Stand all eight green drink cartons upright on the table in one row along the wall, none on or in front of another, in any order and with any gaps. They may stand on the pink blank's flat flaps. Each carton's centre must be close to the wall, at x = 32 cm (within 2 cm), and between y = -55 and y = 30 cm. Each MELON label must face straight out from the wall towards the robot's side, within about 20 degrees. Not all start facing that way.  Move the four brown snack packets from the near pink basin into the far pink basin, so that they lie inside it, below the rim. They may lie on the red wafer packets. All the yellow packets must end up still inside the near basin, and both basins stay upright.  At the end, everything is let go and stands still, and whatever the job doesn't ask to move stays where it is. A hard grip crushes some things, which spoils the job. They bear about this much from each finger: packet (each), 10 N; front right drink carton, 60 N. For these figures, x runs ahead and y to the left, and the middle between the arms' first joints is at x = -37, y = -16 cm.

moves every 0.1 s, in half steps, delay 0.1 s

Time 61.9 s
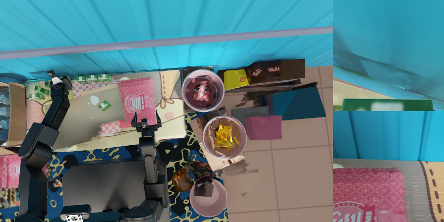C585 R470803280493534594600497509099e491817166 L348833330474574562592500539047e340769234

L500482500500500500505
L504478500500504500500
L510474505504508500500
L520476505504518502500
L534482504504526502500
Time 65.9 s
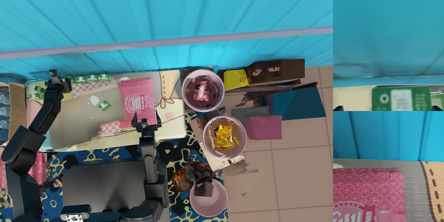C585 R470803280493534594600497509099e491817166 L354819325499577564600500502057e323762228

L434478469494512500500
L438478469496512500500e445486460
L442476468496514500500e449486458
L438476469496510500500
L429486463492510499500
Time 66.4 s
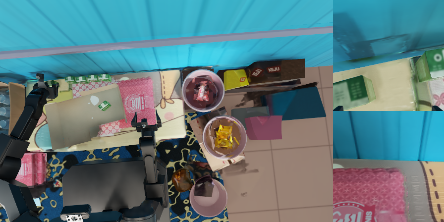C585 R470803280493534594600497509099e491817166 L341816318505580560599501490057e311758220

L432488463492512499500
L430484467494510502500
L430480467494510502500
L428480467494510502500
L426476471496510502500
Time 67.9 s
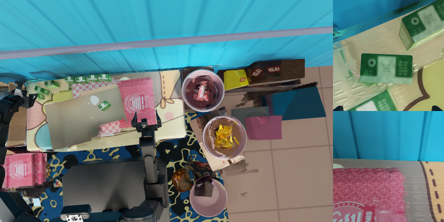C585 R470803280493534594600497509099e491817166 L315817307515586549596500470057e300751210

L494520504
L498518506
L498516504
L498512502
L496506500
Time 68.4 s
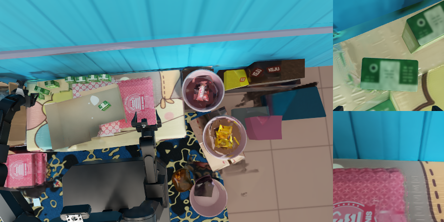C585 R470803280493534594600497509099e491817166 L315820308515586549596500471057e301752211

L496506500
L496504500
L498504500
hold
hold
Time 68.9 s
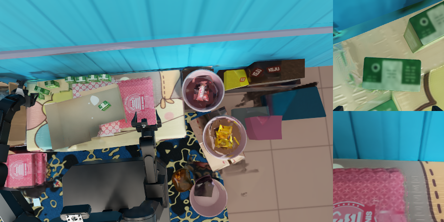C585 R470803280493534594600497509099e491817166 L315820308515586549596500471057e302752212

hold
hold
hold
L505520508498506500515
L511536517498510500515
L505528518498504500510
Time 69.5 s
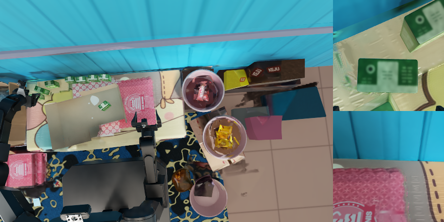C585 R470803280493534594600497509099e491817166 L317825308517587547594500466070e304753214

L499516520
L492508524
L490510521
L503508520
L501502518
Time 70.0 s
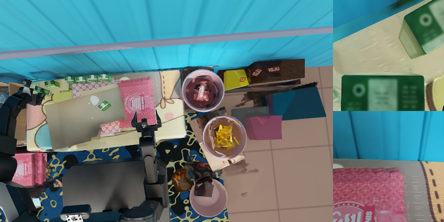C585 R470803280493534594600497509099e491817166 L318832311517587546594499466071e310756220

L497498518
L495496516
L497498516
L499498516
L499494514
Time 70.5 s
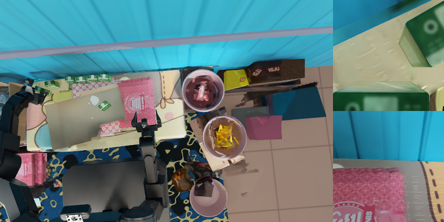C585 R470803280493534594600497509099e491817166 L318835313517587546594499466071e314757223

L497490510
L497488508
L497488508
L497488508
L500492506
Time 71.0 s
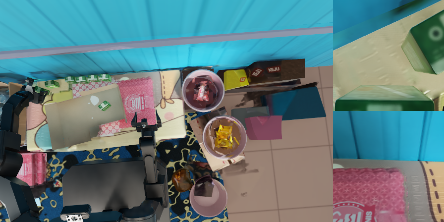C585 R470803280493534594600497509099e491817166 L318834314517587546594499467071e315756224

L500496502
hold
hold
L502500500500500500494
L500500500500500500494
L502500500500500500489
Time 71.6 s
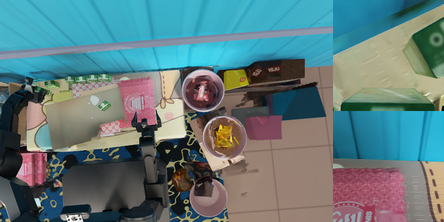C585 R470803280493534594600497509099e491817166 L318834314517587547594500467066e315756224

L500500500500500500489
L500500500500500500489
L500500500500500500489
L500500500500500500489
L500500500500500500489
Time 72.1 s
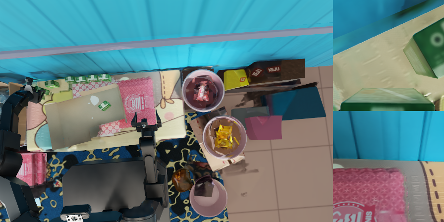C585 R470803280493534594600497509099e491817166 L318834314517587547594500467049e315756224

L500500500500500500489
L500500500500500500489
L500500500500500500494
L500500500500500500494
L500492500500500500494
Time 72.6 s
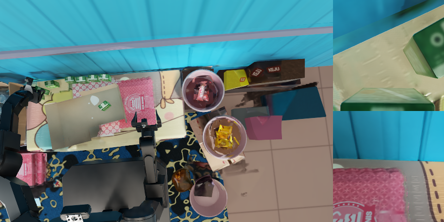C585 R470803280493534594600497509099e491817166 L318834314517587547594500467047e315756224

L500482500500500500505
L502480502502498500500
L496478506504494498500
L489486511504484496500
L483492519504476496500
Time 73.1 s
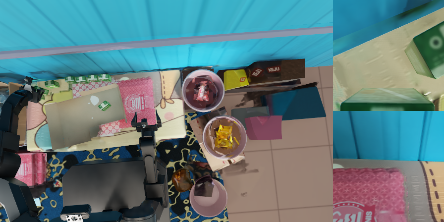C585 R470803280493534594600497509099e491817166 L317831315514587547596501470047e313756223

L482498521506470496500
L482500523506466496500
L488506521504468496500
L490508521504470496500
L495506516504480496500
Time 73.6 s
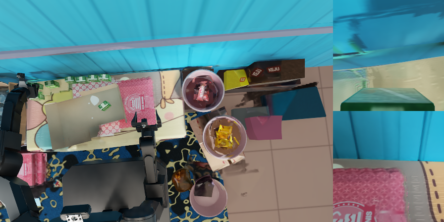C585 R470803280493534594600497509099e491817166 L310830321500584554600502497048e315757224

L487506509502480496500
L481506509502476498500
L487508507502484498500
L502510504502494498500
L500514502
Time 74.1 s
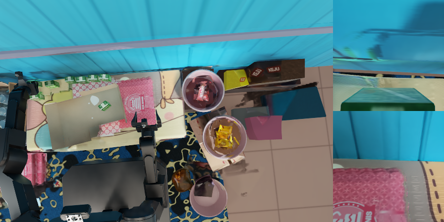C585 R470803280493534594600497509099e491817166 L308831323492583555599502512048e319758227

L496518500
L496520500
L496512500
L496506500
L496506498
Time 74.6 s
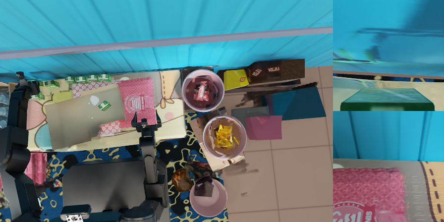C585 R470803280493534594600497509099e491817166 L308834324492583555599501513048e322759228

L496506498
L496506498
L496504498
L498506496
hold
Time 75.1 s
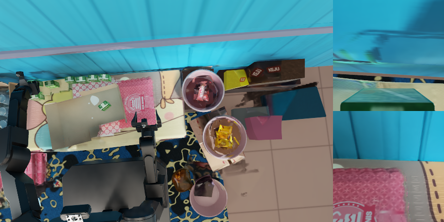C585 R470803280493534594600497509099e491817166 L308834324492583556599501513048e322759229

hold
L498502498500500498519
L498502498500500498519
L498502498500500500513
hold
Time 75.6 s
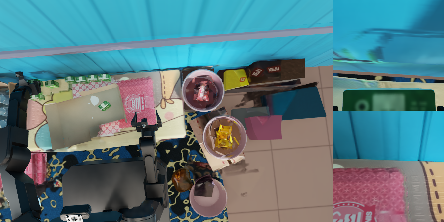C585 R470803280493534594600497509099e491817166 L307834324492583555599501513064e322759228

hold
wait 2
L502484500
L502468500
L506436502
L508416501
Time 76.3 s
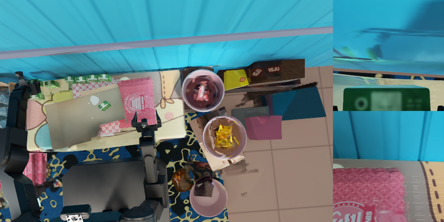C585 R470803280493534594600497509099e491817166 L307830322490584554599502515064e318758226

L534420496508504499500
L555434492512504499500
L580458480512508497500
L587474468510508499500
L577476467508506499500
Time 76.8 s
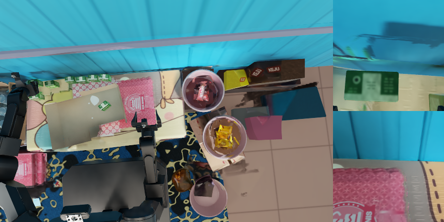C585 R470803280493534594600497509099e491817166 L314818319489580558599501517064e309758218

L574468469510506501500
L572464471512504501500e490526473
L570470469510504501500e494526475
L558486478508504497500
L545488491508504499500
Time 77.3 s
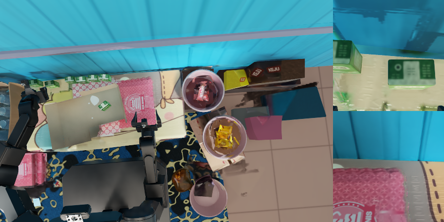C585 R470803280493534594600497509099e491817166 L330813311489576564599500517064e306763212

L524498498
L520508503
L515518511
L509524517
L497528514
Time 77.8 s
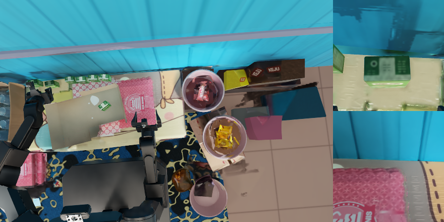C585 R470803280493534594600497509099e491817166 L334814312490574567599499516064e308765212

L491526511
L493522510
L497518510
L499518508
L499516510
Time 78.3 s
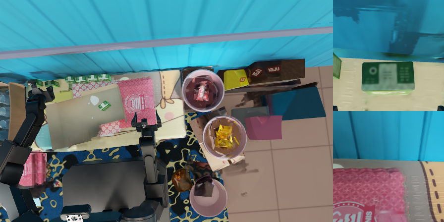C585 R470803280493534594600497509099e491817166 L333818314489574567599500516064e310766214

L499516508
L500510504
L498504502
hold
hold
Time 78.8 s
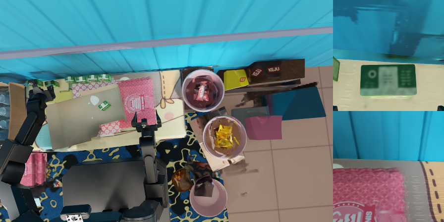C585 R470803280493534594600497509099e491817166 L333820315489574566599500517064e311767214

hold
hold
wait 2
L504500502
hold
hold
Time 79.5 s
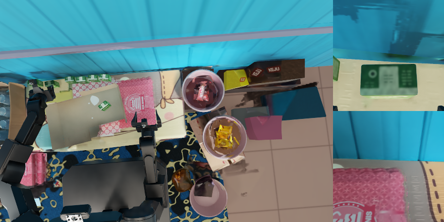C585 R470803280493534594600497509099e491817166 L333820315489574566599500517064e312767215

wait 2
L497518514500500500508
L496534524500500500508
L493532518498496500505
L491522515
L491518519
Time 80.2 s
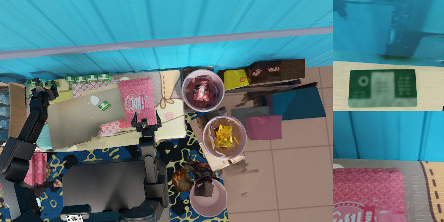C585 R470803280493534594600497509099e491817166 L333826318489574566599499517071e315769217

L493520520
L495514516
L493510514
L493506514
L497506512
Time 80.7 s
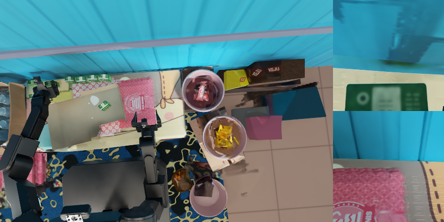C585 R470803280493534594600497509099e491817166 L332831321489574566599499517071e319770220

L499508512
L497508512
L495504510
L496498506
L498494504
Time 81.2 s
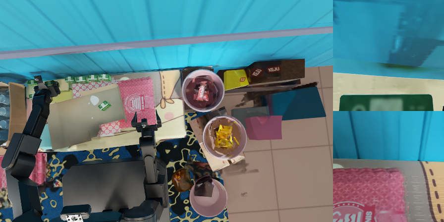C585 R470803280493534594600497509099e491817166 L331834323489575566598499517071e321770222

L500492504
L500492504
L500492504
L500494504
L502494502
L500498502
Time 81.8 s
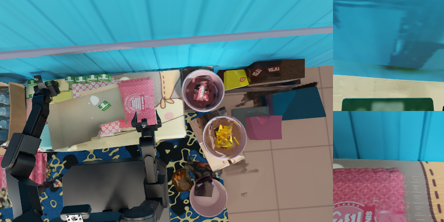C585 R470803280493534594600497509099e491817166 L331833323489574566598500517071e321770222

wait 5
L500500500500498502494
L500500500500498502494
L504500500500500500489
L504500500500500500489
L502498500500500500489
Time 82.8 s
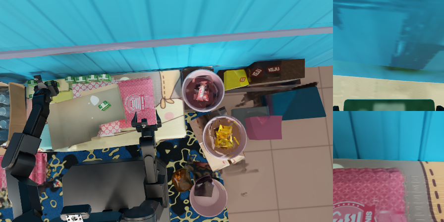C585 R470803280493534594600497509099e491817166 L331833324488574566598500518057e321770222

L502500500500500500489
L502498500500500500489
L502500500500500500489
L502500500500500500489
L500500500500500500489
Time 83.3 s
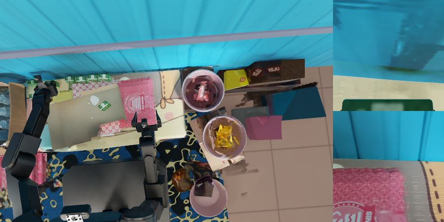C585 R470803280493534594600497509099e491817166 L331833324488574566598500518047e321770222

L500500500500500500494
L500500500500500500494
L500490500500500500494
L500482500500500500505
L504478502
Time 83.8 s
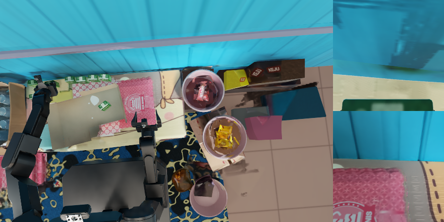C585 R470803280493534594600497509099e491817166 L332833323488575565598500518047e321770222

L506476506
L519480513504506500500
L531484520504508500500
L537490519502506502500
L527494514
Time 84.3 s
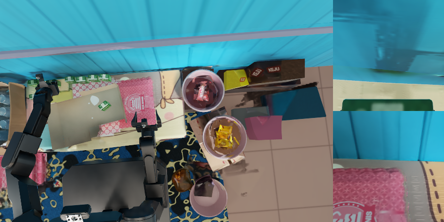C585 R470803280493534594600497509099e491817166 L336830325490574566599500515047e322769223

L517500509500504500500
L505502508
L501502508500500502500
L507498509
L505502508
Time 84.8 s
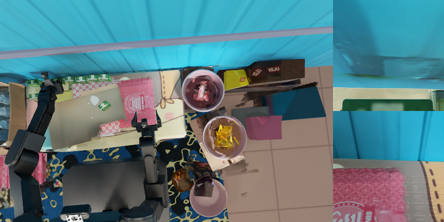C585 R470803280493534594600497509099e491817166 L342831327492575566599500512047e326769226

L498508506
L492512503
L492514501
L494510500
L494506500
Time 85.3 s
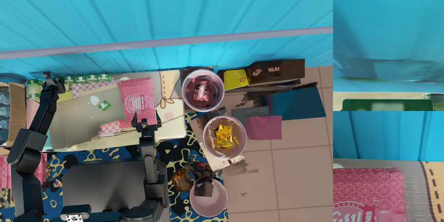C585 R470803280493534594600497509099e491817166 L343833328492574567599500512047e328770227

L494504500
L494504500
L494504498
L494504498
L494504498
L494504498
L496504498
L496504498
L496504498
L496504498
L496504498500500500514
L496504498500500500513
L498500500500500500510
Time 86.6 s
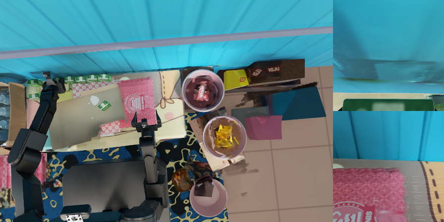C585 R470803280493534594600497509099e491817166 L342833328492574567599500512054e328770227

L504496500
L504498500
L506498500
L504480500
L502462500
L500434498
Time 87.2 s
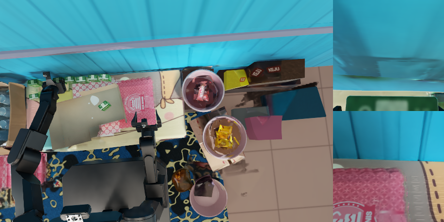C585 R470803280493534594600497509099e491817166 L342832327492575566599500512059e327769226

L494414498
L483416487504502500500
L476432474
L465460455502502498500
L460478443498502498500
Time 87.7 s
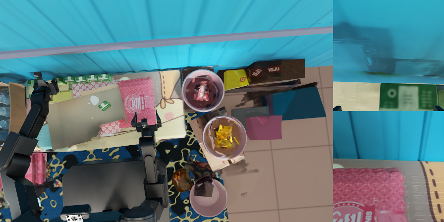C585 R470803280493534594600497509099e491817166 L336817322490575566599501513059e316765220

L461492435
L481494461e469508462
L483486463500500498500e471506462
L477482454
L462482439498500498500
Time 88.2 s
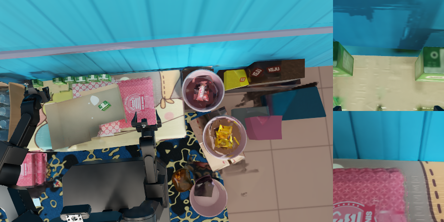C585 R470803280493534594600497509099e491817166 L329816312491576564599501513059e307764211

L463490457
L473486462
L481486455498502496500
L462486437
L465488459
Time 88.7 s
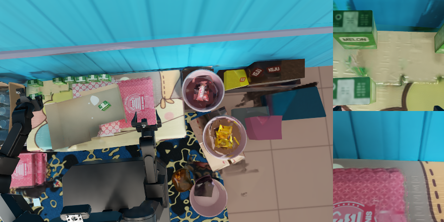C585 R470803280493534594600497509099e491817166 L320813300490578562599501514059e298762201

L476490470500500498500
L488496471498502496500
L484506475
L477508486
L492516505
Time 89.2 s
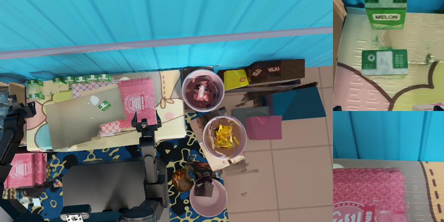C585 R470803280493534594600497509099e491817166 L313813293490579561599501515059e293759193

L495528512
L495532512e515524509
L499528510e514524507
L497524508
L493520508
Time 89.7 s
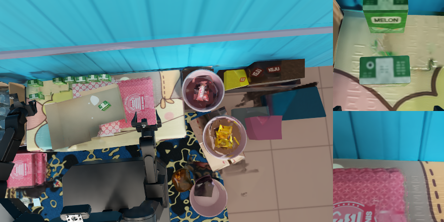C585 R470803280493534594600497509099e491817166 L312817295491579561599501514059e295762195

L493518508
L497516508
L497516508
L498510506
L498506502
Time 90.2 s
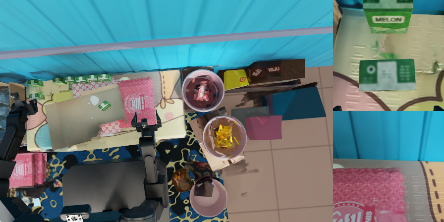C585 R470803280493534594600497509099e491817166 L311820297491579561599500515059e296763196

hold
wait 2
L499520514500498500507
L496536526500498500507
L496532522
L491522517
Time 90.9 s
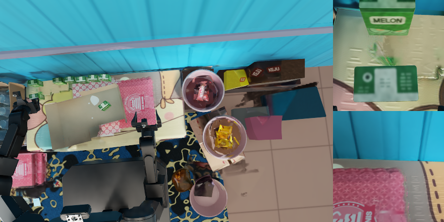C585 R470803280493534594600497509099e491817166 L312826300491579561599500515065e299766198

L488516521
L488518521500496500500
L497518518
L497512516
L495508514
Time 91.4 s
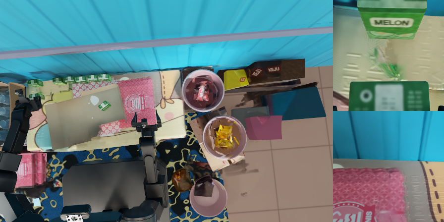C585 R470803280493534594600497509099e491817166 L310831303490579560599500516065e302768202

L493506514
L497506514
L497508514502498502500
L499502512
L502500506
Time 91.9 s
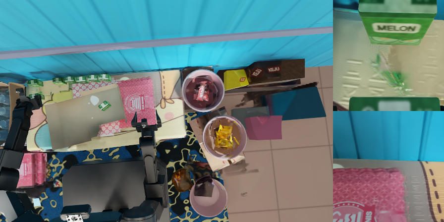C585 R470803280493534594600497509099e491817166 L309834305489579561599500517065e304769204

L500494506
L500494506
L498494506
L500494506
L500494504
hold
